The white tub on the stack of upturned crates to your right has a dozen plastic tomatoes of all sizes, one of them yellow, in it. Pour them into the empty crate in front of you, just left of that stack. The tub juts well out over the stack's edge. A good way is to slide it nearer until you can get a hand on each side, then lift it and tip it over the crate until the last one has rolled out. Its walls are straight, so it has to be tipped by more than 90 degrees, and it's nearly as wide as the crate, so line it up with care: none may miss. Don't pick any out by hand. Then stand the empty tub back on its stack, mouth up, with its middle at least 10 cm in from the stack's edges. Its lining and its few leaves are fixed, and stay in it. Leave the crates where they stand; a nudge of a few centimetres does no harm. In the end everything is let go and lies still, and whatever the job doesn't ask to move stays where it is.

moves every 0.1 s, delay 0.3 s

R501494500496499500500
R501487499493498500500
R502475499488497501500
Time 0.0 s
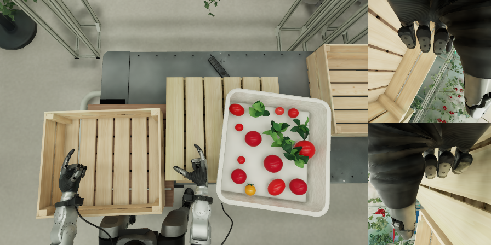C580 R499673250424518562565518574080e507644170 L412670248554461574449554566081e410656163

R503468498484496502500
R504465497481496503500
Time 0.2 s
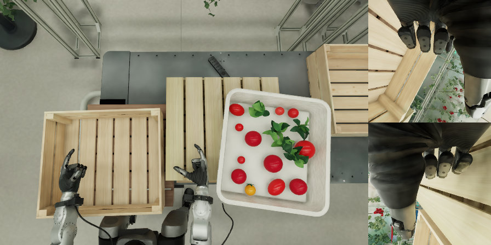C580 R500672250423521561564520574080e509643170 L412670248554461574449554566081e410656163

R503464497480496503500
R506464496480496503500
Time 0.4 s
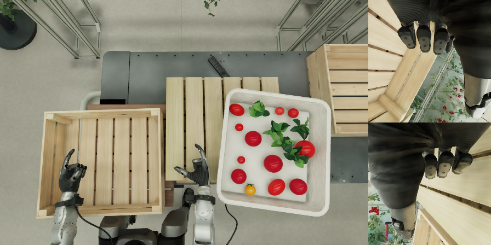C580 R501667249422527557563527573080e512641170 L412670248554461574449554566081e410656163

R509465495480496503500
R509472495483497503500
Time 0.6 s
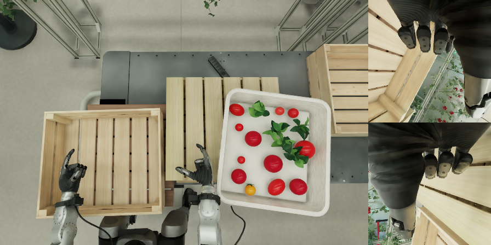C580 R501662250421531553561533572080e516639172 L412670248554461574449554566081e410656163

R508478495486498503500
R505489496492500502500
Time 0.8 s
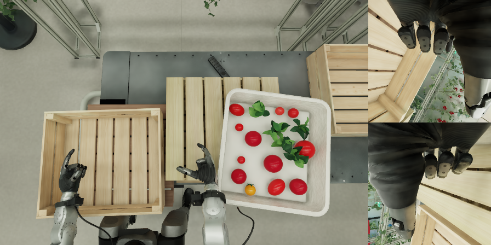C580 R502656249419537546559542569080e520635177 L412670248554461574449554566081e410656163

R504495498496501501500
R502497500
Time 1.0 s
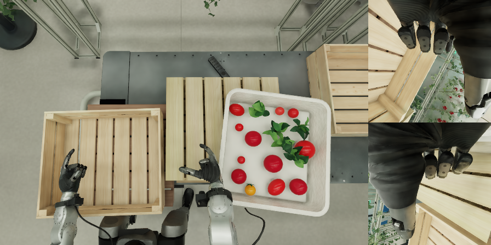C580 R504651249418541541557549566080e523631182 L412670248554461574449554566081e410656163

R502496502
R502496502
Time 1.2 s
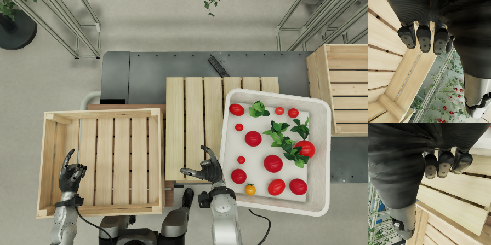C580 R504649248418542538556553564080e524629184 L412670248554461574449554566081e410656163

R502496503
R502497502
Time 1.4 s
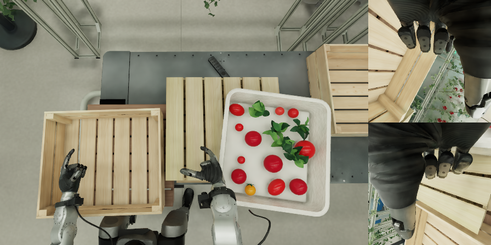C580 R504650248418542538556553563080e524629184 L412670248554461574449554566081e410656163

R502498501
hold
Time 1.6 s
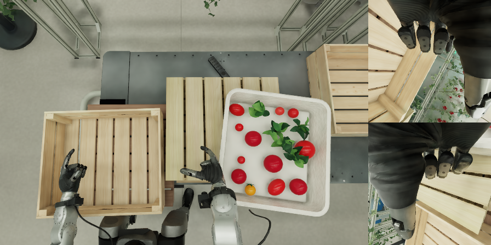C580 R504649248418542538556553563080e524629184 L412670248554461574449554566081e410656163

hold
hold
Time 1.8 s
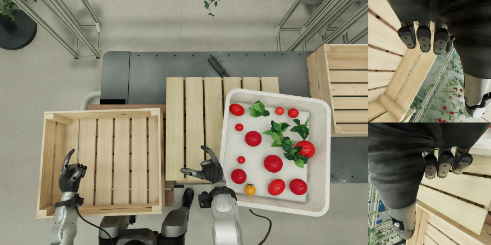C580 R505649248418542538556553563080e524629184 L412670248554461574449554566081e410656163

hold
R507500500498499500500
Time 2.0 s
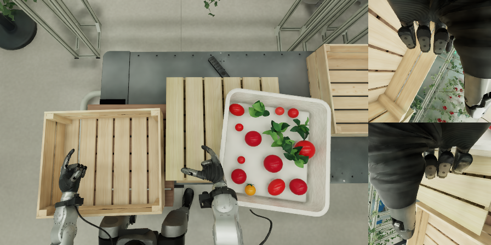C580 R505648248418542539557553563080e524629184 L412670248554461574449554566081e410656163

R515500499496499500500
R527500498491498501500
R534501497489497502500
R537502498488498501500
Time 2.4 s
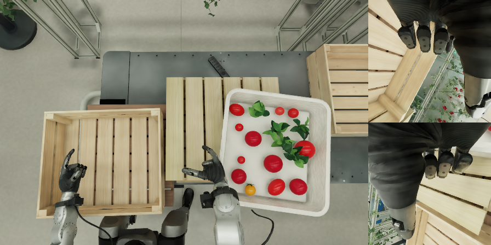C580 R507648248418542538556554563080e525627184 L412670248554461574449554566081e410656163

R537505497488498501500
R539506496487497501500
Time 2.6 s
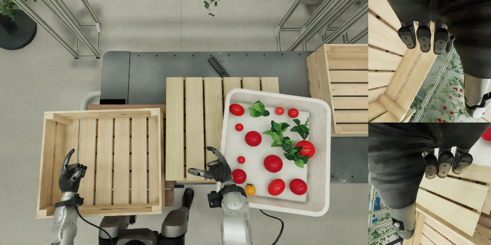C580 R511648248417544534555558561080e528622185 L412670248554461574449554566081e410656163

R540507495487498500500
R535516494488498499500
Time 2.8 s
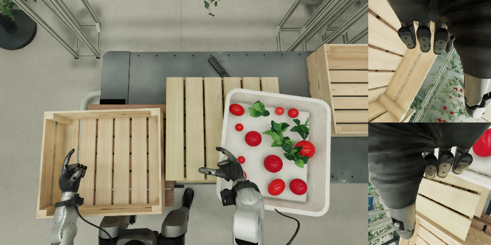C580 R519647248415545528553563557080e530615187 L412670248554461574449554566081e410656163

R530526493489499498500
R515530494492499498500
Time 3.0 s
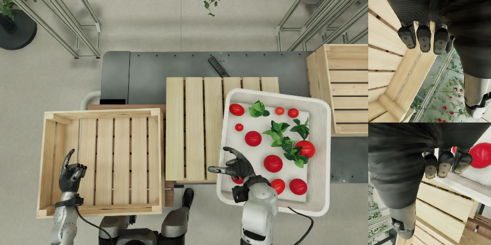C580 R524647248415546524551567554080e530612189 L412670248554461574449554566081e410656163

R501530496495500498500
R483520499498498499500
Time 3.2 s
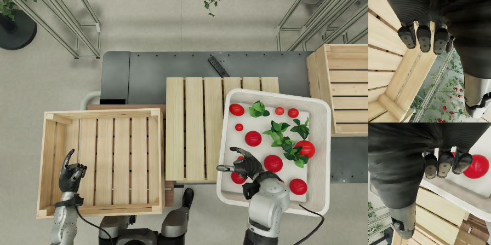C580 R530650248414547520550570550080e529611194 L412670248554461574449554566081e410656163

R472511502499496499500
R462503503500492500500
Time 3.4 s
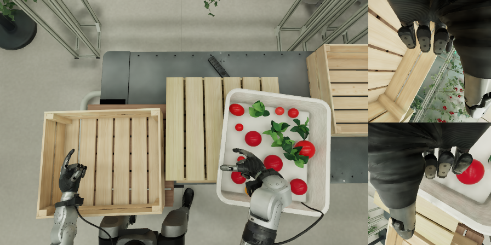C580 R531654248414548518550572548080e528612195 L412670248554461574449554566081e410656163

R458501502500490500500
R458500501500489502500
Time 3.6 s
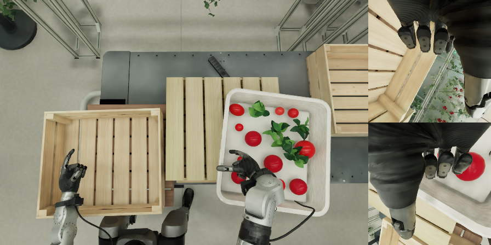C580 R528658247415549517551572548080e528614195 L412670248554461574449554566081e410656163

R458499501500488501500
R458500501500487501500
